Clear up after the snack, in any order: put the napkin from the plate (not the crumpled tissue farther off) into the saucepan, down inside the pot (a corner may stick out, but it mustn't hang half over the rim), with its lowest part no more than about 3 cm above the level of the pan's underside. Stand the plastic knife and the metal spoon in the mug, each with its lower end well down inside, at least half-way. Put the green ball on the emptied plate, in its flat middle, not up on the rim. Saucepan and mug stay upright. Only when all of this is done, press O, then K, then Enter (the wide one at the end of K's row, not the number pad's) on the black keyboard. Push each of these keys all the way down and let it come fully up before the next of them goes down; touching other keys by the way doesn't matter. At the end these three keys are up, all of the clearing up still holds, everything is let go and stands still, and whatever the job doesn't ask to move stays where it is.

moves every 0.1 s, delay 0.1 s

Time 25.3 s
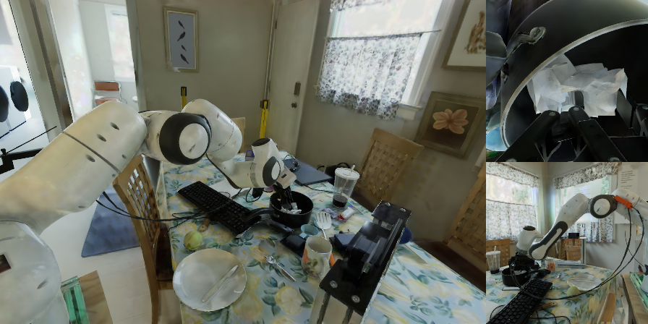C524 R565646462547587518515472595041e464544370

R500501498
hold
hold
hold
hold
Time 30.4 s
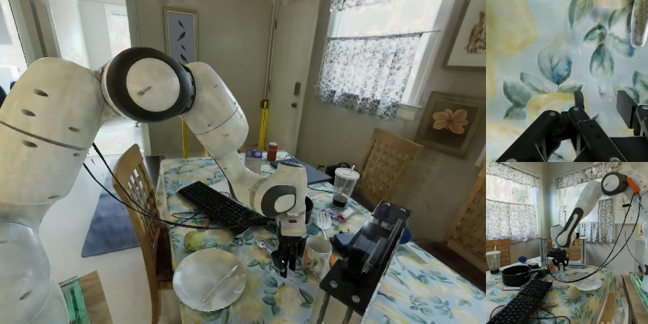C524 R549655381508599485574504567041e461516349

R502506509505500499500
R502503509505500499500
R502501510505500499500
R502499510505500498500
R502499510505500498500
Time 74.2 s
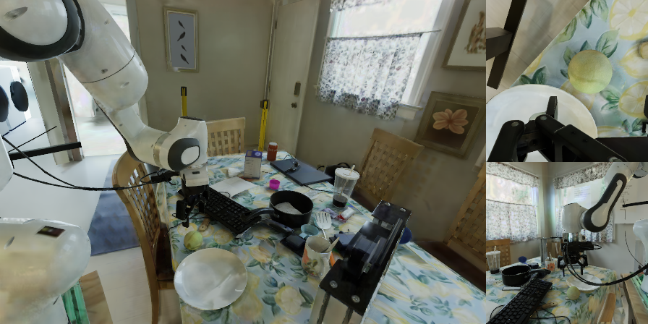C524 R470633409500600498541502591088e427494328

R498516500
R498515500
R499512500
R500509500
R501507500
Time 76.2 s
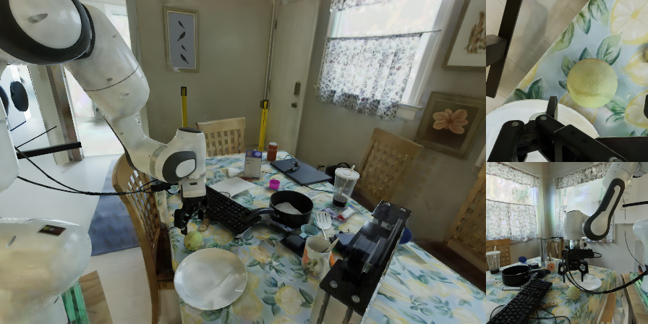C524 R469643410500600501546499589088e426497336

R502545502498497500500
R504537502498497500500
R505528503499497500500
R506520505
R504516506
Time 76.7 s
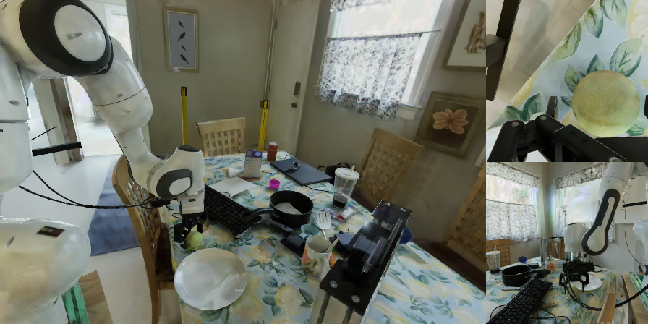C524 R468655409501600499546500589088e425501348

R504511506500497501500
R503507505500497501500
R503504505500497501460
R502503505500497501460
R502502505500497501460
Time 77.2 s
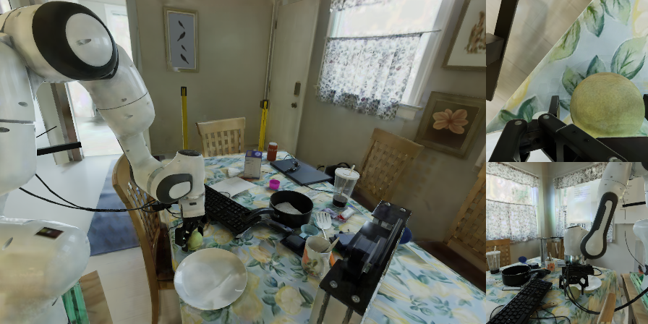C524 R469658409501600499546500589075e426503351

R501502504500497501460
R501502503500498501460
R501503502500499501460
R500503501500499501460
R500503500
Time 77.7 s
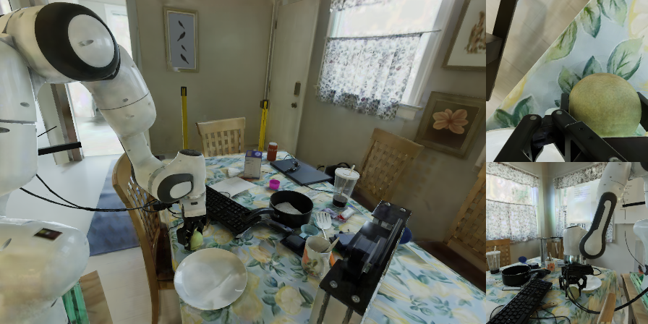C524 R469658410500600500544500590066e426503351

R500503500
R500503499
R500503499
R499490499
R499478498
R501457494499498500490
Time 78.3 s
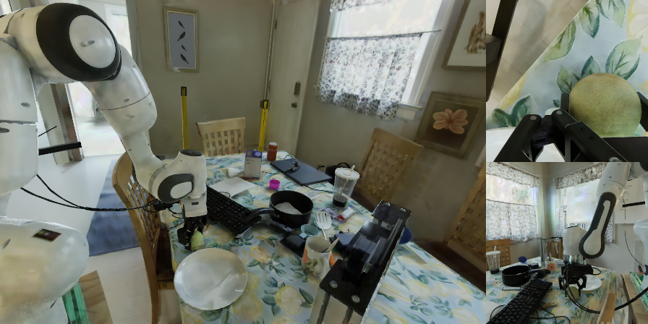C524 R470657411501600500543499590066e427502347

R501438488499496500490
R504437476499489501490
R507445464500484502490
R502463464500487503490
R503479458500483503490
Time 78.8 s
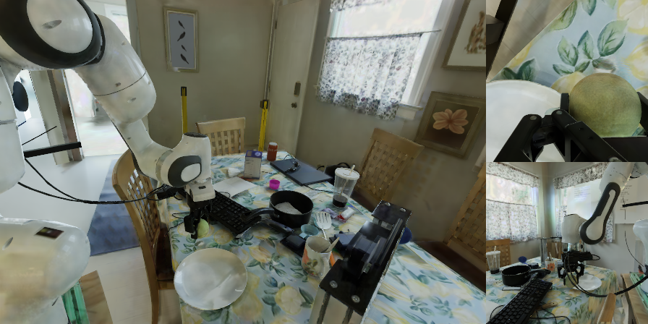C524 R476641406502600500529500596066e428497335

R505489456500480502490
R509493452500476502490
R512494450500474501490
R513493451501473501490
R513493452501472501490
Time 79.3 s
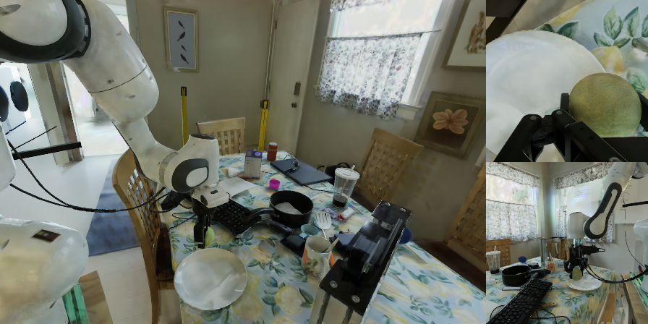C524 R483640392501600498503502600066e431494327

R512496454502472501490
R512500456503473501490
R505500469503481501490
R501508477503485501490
R497514485502489500490
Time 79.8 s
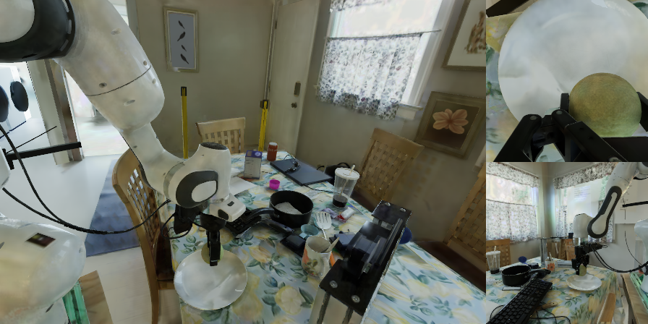C524 R490641378500600498475502597066e433494321

R496518488502491500490
R496516491502494500490
R497517493501496500490
R497515496
R496514498
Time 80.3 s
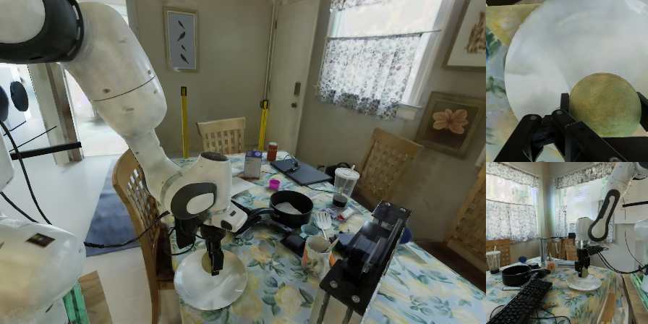C524 R490647375500600499468501595066e433495325

R495513499
R495512500
R495511501
R495511501
R496508501
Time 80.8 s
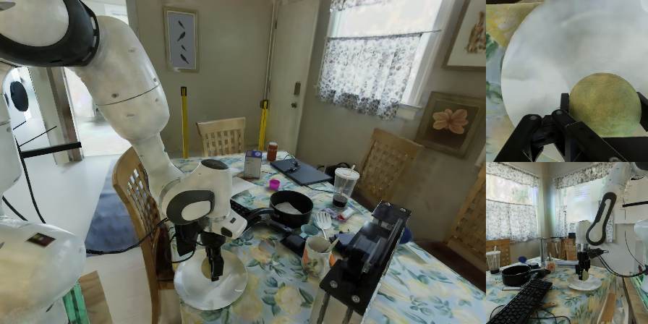C524 R490651375499600499467501594066e434496331

R497505501
R498502500
hold
R499499501
R499498501
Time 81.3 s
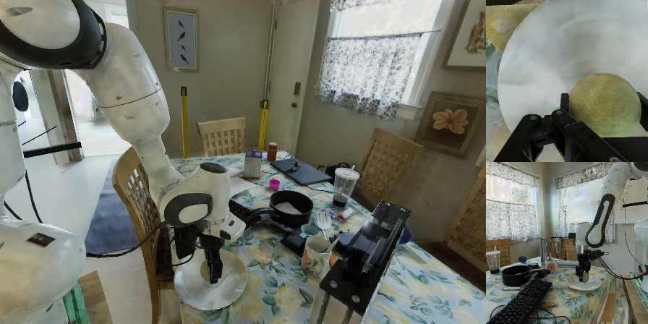C524 R490653375500600499467501594066e434497334

R498498501
R498499501
R497499500
R497499500
R497499500
R497499500
R497499500
R498499500
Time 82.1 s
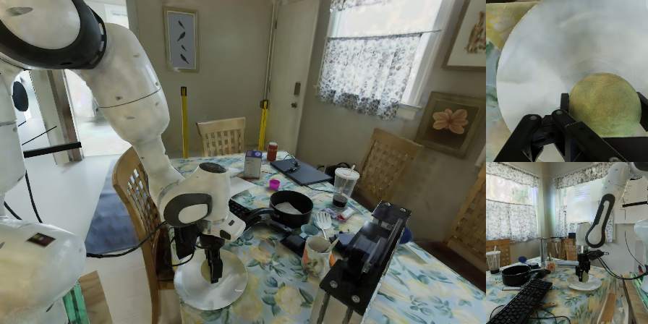C524 R490653375500600499467501594066e434497333

R498498500
R499498500
hold
hold
hold
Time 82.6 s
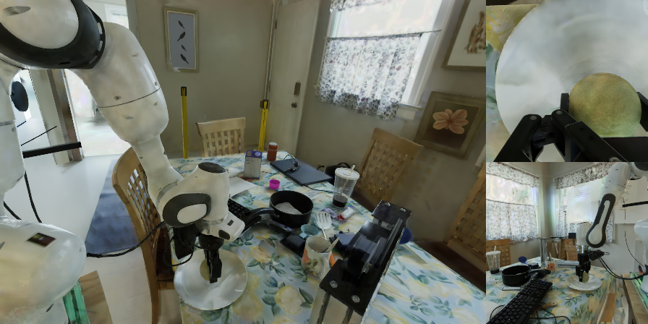C524 R489652375500600500467500594066e433497333

hold
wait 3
R500504500
R500508500
R500508500
R501508500
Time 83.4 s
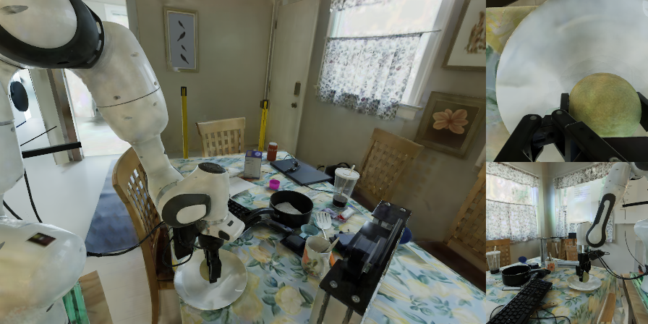C524 R488652375499600501468499595066e433496333

R503507499499499499522
R504507499499499499522
R504506499499499499522
R503506499498499499514
R503506498498500499505
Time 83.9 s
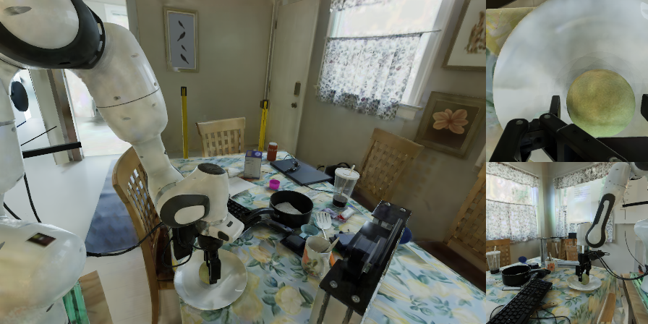C524 R488653375500600501467499594088e433497334

R504505499
R504503500
R503500501
R503499502
R502498502
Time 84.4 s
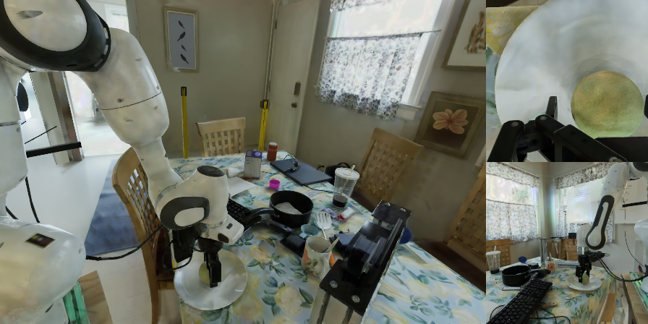C524 R489655375501600499467501594088e434497336

R500498502
R499499501
R498487500
R498475500
R497460505500499501500
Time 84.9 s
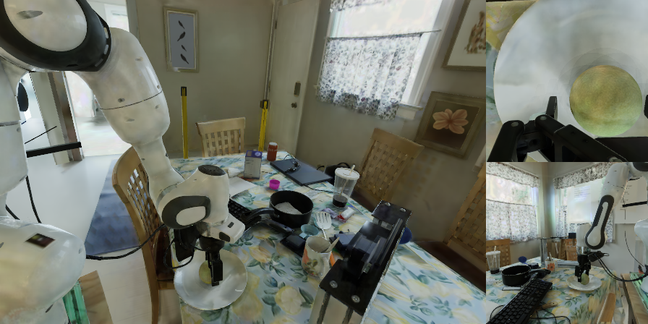C524 R491653375502600498467502594088e433497333

R492448512502499501500
R488454526504498500500
R486465536505497498500
R485478542504496497500
R485489545502494496460
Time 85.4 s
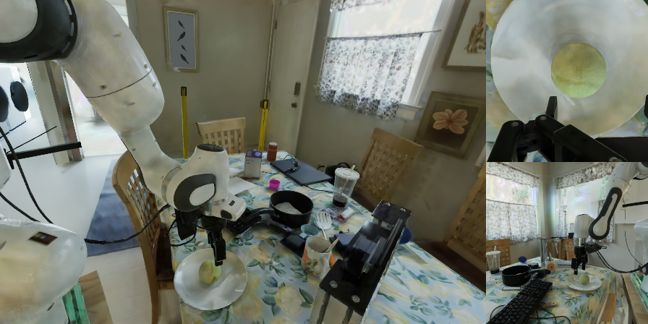C524 R490639386505600504463499593087e432494323

R487495547501494495460
R491499548501494493460
R496502535501496494460
R498504536501496494460
R498503539501496494460
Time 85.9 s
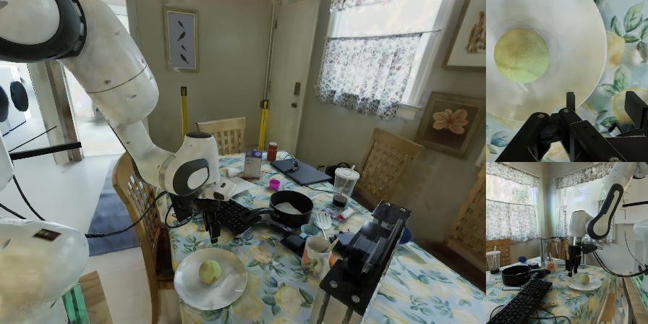C524 R487638400511599506457499590047e430495327

R497502546502496493460
R497502538501497495464
R496503539502497494473
R497503541502496494483
R497502547503496493492
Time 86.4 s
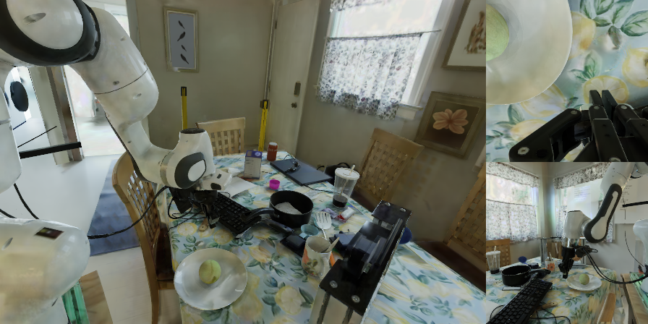C524 R485637414517598510451499587000e428497336

R497502537502497495500
R497502539501496494500
R498502542502496494500
R497501548502495493500
R498502538502496494500
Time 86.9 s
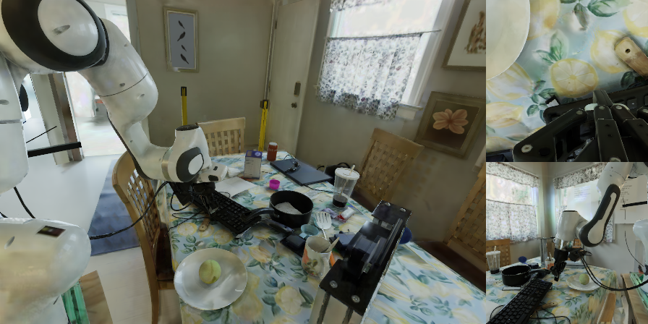C524 R484637429522597514447499585000e426500344

R498503539502496493500
R498502541502495493500
R497501547502495492500
R498501538502496493500
R498502540502496493500
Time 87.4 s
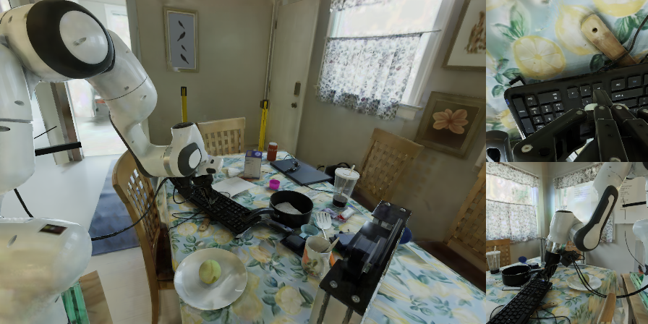C524 R482637444527595518442501581000e424504352

R499502542502495493500
R499501548502494492500
R499501538502495493500
R498501541502495493500
R498501543502495492500
